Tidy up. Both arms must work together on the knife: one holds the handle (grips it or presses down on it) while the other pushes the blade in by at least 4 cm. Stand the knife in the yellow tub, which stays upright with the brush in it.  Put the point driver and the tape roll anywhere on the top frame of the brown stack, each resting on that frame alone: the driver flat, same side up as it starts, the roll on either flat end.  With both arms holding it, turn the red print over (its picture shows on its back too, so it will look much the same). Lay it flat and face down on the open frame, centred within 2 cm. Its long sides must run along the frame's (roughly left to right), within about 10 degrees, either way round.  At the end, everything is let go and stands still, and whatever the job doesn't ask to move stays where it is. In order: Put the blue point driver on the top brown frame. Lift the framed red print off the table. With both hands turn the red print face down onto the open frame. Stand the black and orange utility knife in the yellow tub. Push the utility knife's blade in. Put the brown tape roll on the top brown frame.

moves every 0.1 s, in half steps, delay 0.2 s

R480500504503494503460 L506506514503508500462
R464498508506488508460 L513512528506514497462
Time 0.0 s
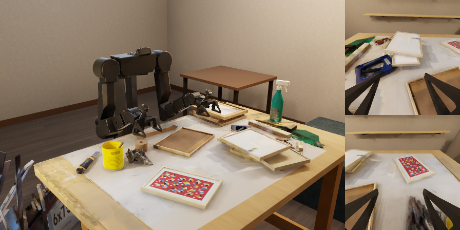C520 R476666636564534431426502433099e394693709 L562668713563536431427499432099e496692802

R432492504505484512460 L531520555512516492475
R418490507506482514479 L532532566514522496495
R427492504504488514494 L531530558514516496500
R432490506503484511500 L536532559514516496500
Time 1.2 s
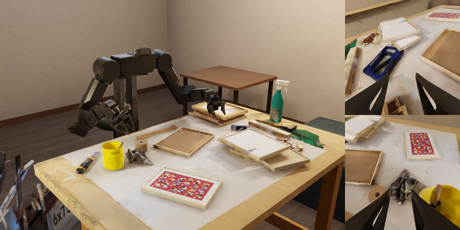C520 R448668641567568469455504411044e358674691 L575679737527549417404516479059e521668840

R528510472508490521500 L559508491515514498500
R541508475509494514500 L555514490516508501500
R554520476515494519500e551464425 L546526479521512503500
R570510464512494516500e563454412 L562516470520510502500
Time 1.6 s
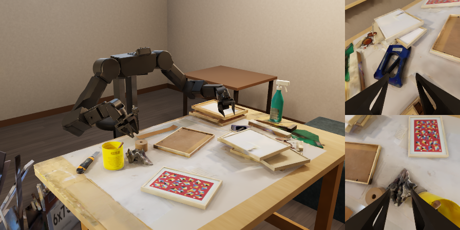C520 R454669635557580480460505408044e361663671 L587680736516558420402521495059e537657835

R557512460511494521500 L568514470521508500500
R557520460514498523500 L568528470526506501500
R569518462515498519500e582460436 L562530461524506503500
R578518470515496516500e580442432 L554532452523506504500
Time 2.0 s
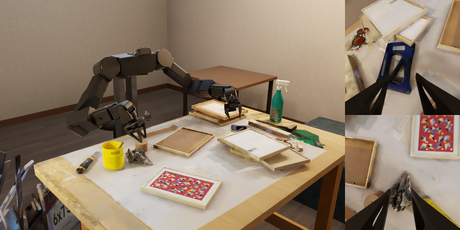C520 R464672629544589489462508408044e373657658 L596683729509569428402520508059e548652823

R565518464515496522500 L551534449522506506500
R559518459514498521500 L551532452522506506500
R565526461508500515500 L543524464517502505500
R566534465503502511500e578460470 L534520474514500505500
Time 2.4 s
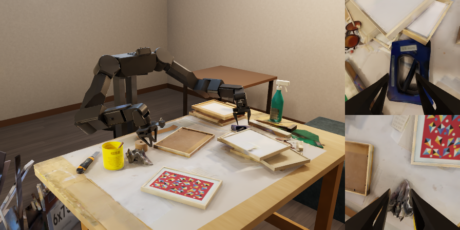C520 R477675622532595499463512408044e388647647 L607688720504580440403518518059e558646806

R562538464502504510500e574458475 L527522482514502505500
R546536458495506506500 L515514489509500505500
R542536462490508499500 L505504494
R531538477490506499500 L499504501
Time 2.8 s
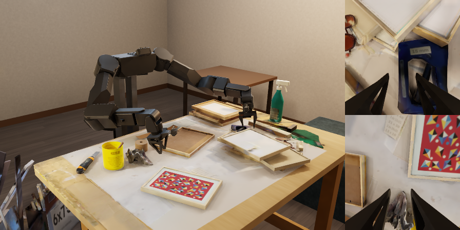C520 R489681614525597499460510409044e401640641 L613691714501585447404515522059e563638792

R527528482491504498500e527486494 L500504506
R523520486494502497500e521480492 L500504503
R516512488496502499500 L500502503
R515508486 L500502503
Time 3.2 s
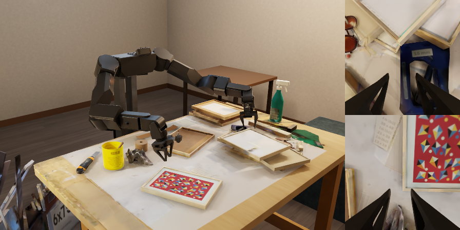C520 R494688609527596491456504410044e407640641 L613691713501585448404514522059e564636789

R517510493496500499500
R521508495494500497500
R521506495
R518506495496502499500e517490496
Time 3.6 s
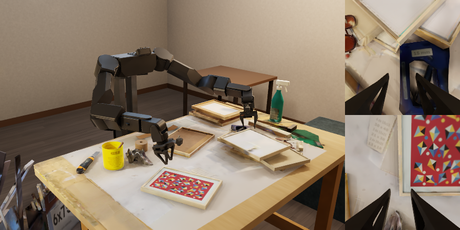C520 R495690606527595488454502411044e409638641 L613691713500585448403514522059e564636789

R517506493e515488498
R514498499
R514496502
R514496505
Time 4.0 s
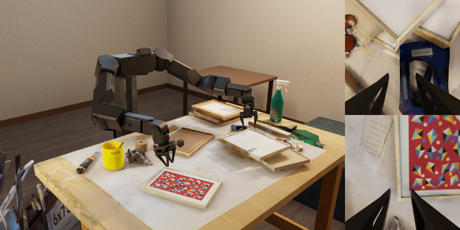C520 R496692604527595484453499412044e411638640 L613692713500585448403514522059e564636789

R515496508
R515494508
R515494508
R512494505
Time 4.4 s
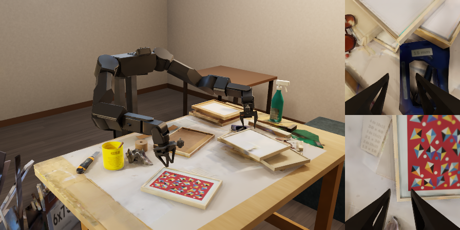C520 R496693604526595484452499412044e411638640 L613692713500585448403514522059e564636789

R507496501
hold
hold
hold
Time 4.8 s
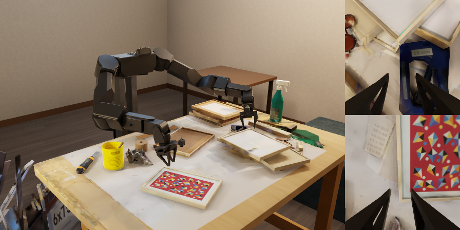C520 R498692604528595485453499412044e412637640 L613692713500585448403514522059e563636789

hold
R504502504 L490502502500502500500
R509506508 L483504504500504500500
R509516508 L486504501
R503528503 L497496500
R493534499 L504498498
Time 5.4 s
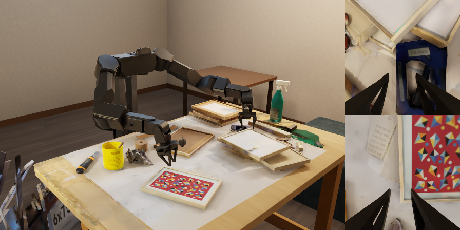C520 R499692605528595485454500411044e412637640 L611693714499586449404512524059e563637790

R490536499 L504510498
R492530503 L504520504
R490530508 L500524503
R489526506 L502524507
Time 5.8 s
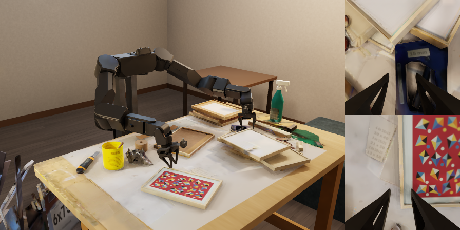C520 R501694604530594484453500412044e414638641 L611694713499585447404514524059e563638790

R490524505 L499518504
R490520505 L497516500
R490520505 L499520499
R490518505 L496524499
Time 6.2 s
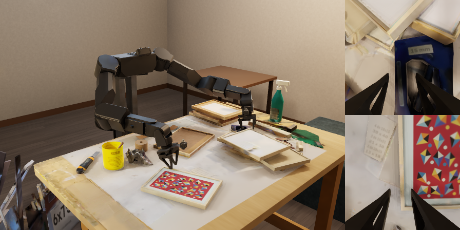C520 R501695605530594485453500412044e414638641 L612697714499585447404514523059e563638790

R490518505 L496518499
R492514503 L496510496
R496508502 L496510496
L494510497
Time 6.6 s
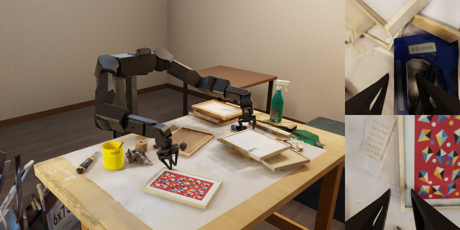C520 R500697605529595485453500412044e414639641 L612699714500585447404514523059e563638789

L494508497
L494508497
L494508497
L496506499
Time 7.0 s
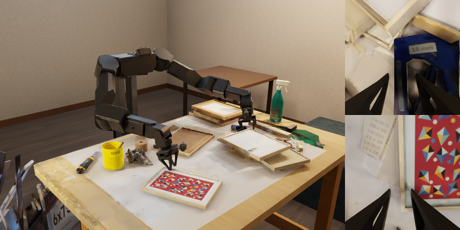C520 R500698605528595485453500412044e414639641 L612699714500585447404514523059e563638789

L496506499
L496506499
R500506500 L496506499
R500510500 L496506499
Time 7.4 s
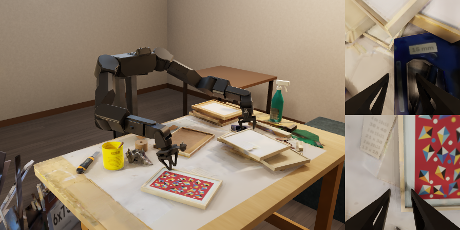C520 R499698605528595485453500412044e414639641 L612699714500585447404515523059e563638789

R499508501 L496506499
R499506501 L496506499
R500506503 L497506500
R500506503 L496506499
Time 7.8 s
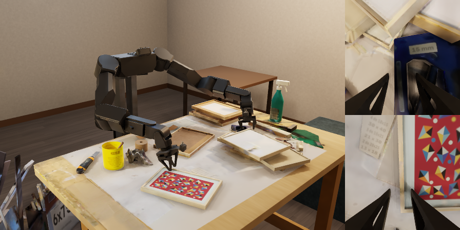C520 R499698605528595485453500412044e414640641 L612699714500585448404515523059e563638789

R500506503 L496506499
R500506503 L496506499
R499506501 L496506499
R500506503 L496506499
R500506503500500500460 L496506502500502500460
R500506503500500500460 L496506499500502500460
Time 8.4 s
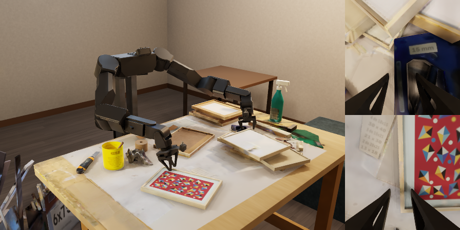C520 R499698605528595485453500412044e414640641 L612699714500585447404515523059e563638789

R500506506501498499470 L500500503500500500460
R500506506501498499490 L501500501500498500460
R499506504501500501492 L501498501500498500460
R496508504501500501492 L501500501500500500460
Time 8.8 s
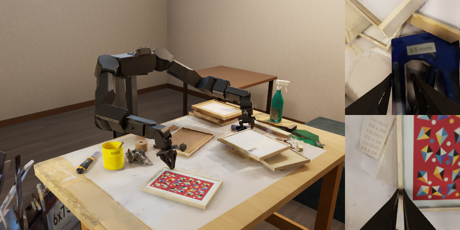C520 R500698605529594484454499411009e414640641 L611700714499585448404514525043e563638789

R499506504503500500492
R497506503
R497506503
R497506503
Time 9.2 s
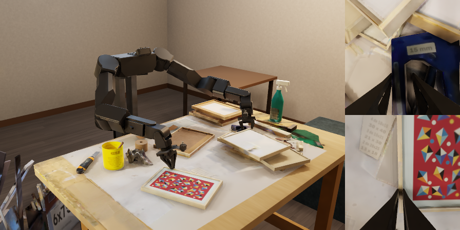C520 R500698605529594484454499411009e414640641 L611700714499586448404514525043e563638788

R497506503
R497506503
R497506503
R497506503
R497506503
R497492503507500498492 L504500514
R496476502512500495492 L506498527
R496462496517502491492 L506498538
R495450485516502488492 L507500549
R492440482516504488492 L511494553
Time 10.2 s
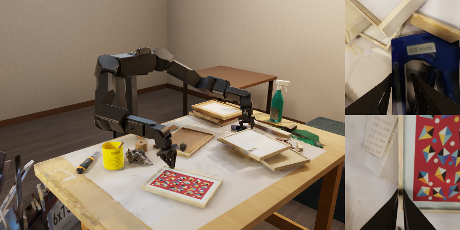C520 R500698607530595490455505411009e414640641 L611700714499585448404514525043e563638789

R491440486516504488492 L514490553
R493436499514504488492 L515470543
R493434510512504487492 L514452532
R497444521506500487492 L515426516
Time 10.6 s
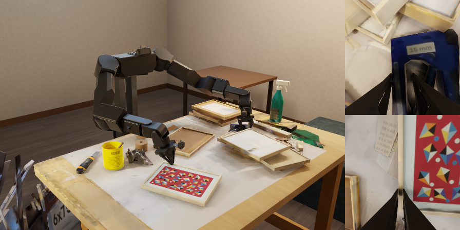C520 R499693609535594504455520413009e411639641 L610700720498586449404513526043e562639794

R499454528501498490492 L517398499491500495490
R500462530501498493492e476486494 L519388488485500492490
R503462532501498493492e478482491 L525378485484500491490e513464525
R497472530496496496492 L526374489485500489490e515456525
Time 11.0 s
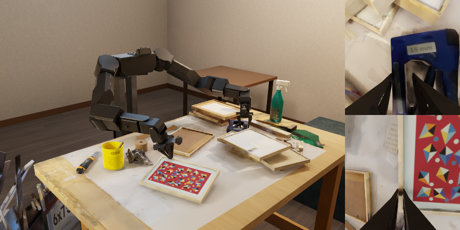C520 R498688615538592509454527415009e407640641 L609695725495589454404508525043e562639798

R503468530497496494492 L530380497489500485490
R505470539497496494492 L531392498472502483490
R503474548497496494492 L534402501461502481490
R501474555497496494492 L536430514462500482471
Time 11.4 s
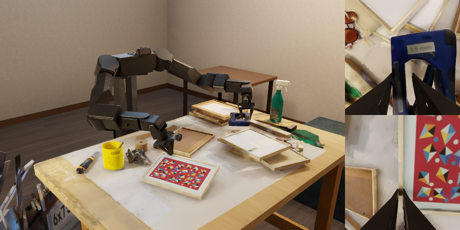C520 R498687622539592510454528416009e405640641 L611680724498586449404512524035e563635802

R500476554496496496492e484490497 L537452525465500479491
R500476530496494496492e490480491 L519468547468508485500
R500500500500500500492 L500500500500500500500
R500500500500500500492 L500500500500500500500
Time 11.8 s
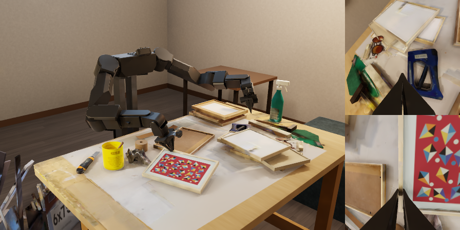C520 R499688633539591510455529415009e403642642 L616670725504569428406528521000e562635808

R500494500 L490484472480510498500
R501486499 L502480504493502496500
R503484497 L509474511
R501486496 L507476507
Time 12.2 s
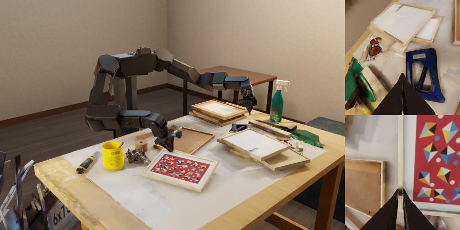C520 R498689634539592511456528415009e403641642 L615673725502568427407528523000e562636809

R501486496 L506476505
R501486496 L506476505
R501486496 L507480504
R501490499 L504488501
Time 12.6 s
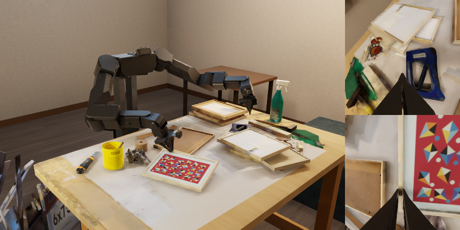C520 R498689634538592511456528415009e403641642 L616672725503567426407529523000e562636809

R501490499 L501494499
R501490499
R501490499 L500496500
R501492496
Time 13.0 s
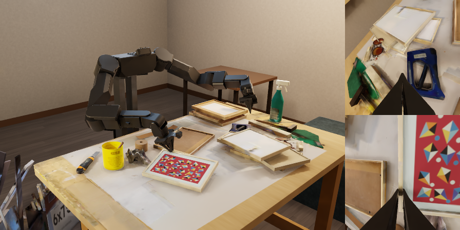C520 R498689634538592511456529415009e403641642 L616671726503567426407529522000e562635810

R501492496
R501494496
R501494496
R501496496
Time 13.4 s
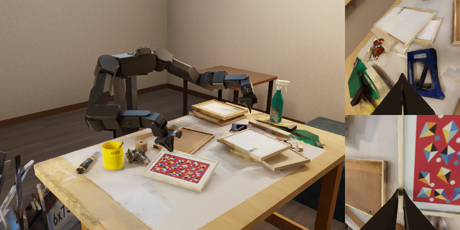C520 R498689634538592511456529415009e403641642 L616670726503567425407530522000e562635810

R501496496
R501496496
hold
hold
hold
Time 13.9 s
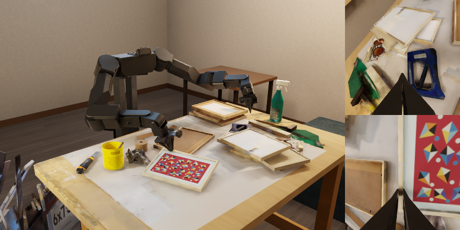C520 R498688634539592511456529415009e403641641 L616670726503566425407530522000e562635810

hold
L500512497506500503540
L498524493512500505540
L495540488516500509540
L489550479519500512532
L486556477521500513519
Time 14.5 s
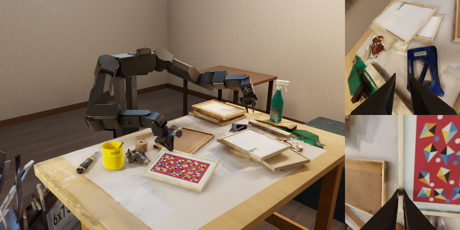C520 R498688634539592511456529415009e403641641 L617672727504570429407528523035e562635809

L486550479518500513508e512484457
L492534488510500509500e511480473
L497536497514500505500
L499536499516500506500
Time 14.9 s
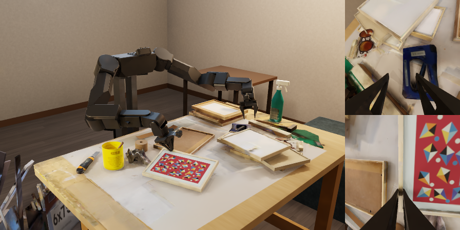C520 R498688634539592511456529415009e403641641 L614679723498577437405519526059e564634802

L494534489513500506500
L494528486510500507500
L491528492509500505500
L496526496510500504500
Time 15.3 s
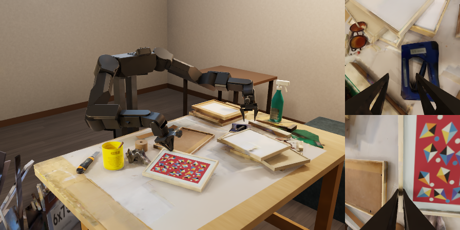C520 R498688634539592511456529415009e403641641 L615683723496582442405515527059e565632798

L494526495509502505500e506484476
L494526492512500505500e507480468
L497520494510500504500
L496516496
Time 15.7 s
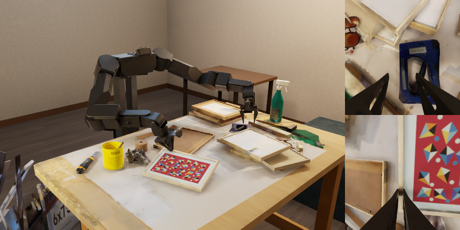C520 R498688634539592511456529415009e403641641 L614686722494584446405511528059e566630795

L497512497
L496510499
L496510499
L494510497
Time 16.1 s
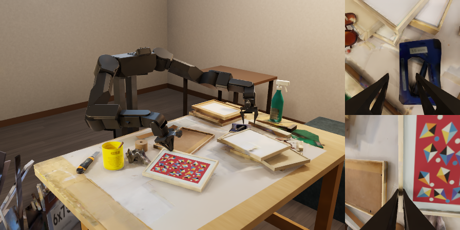C520 R498688634539592511456529415009e403641641 L614687722494585448405510528059e566629793

L496508496
L498504496
hold
hold
